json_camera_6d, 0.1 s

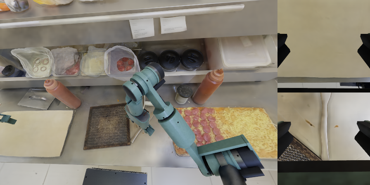R 8 169 561, 7 52 85, 77 51 -38, 72. L -680 153 576, 6 52 85, 100 1 -8, 75. Camera 624, -8 -52 -85
{"right": {"position": [0.008, 0.169, 0.561], "rotation": [0.631, -0.686, 0.363, 0.773, 0.510, -0.378], "gripper": 0.072}, "left": {"position": [-0.680, 0.153, 0.576], "rotation": [0.054, -0.855, 0.516, 0.997, 0.014, -0.081], "gripper": 0.075}}

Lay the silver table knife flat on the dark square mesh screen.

{"right": {"position": [0.008, 0.177, 0.572], "rotation": [0.630, -0.686, 0.363, 0.773, 0.509, -0.378], "gripper": 0.051}, "left": {"position": [-0.682, 0.151, 0.575], "rotation": [0.054, -0.855, 0.515, 0.997, 0.014, -0.081], "gripper": 0.075}}
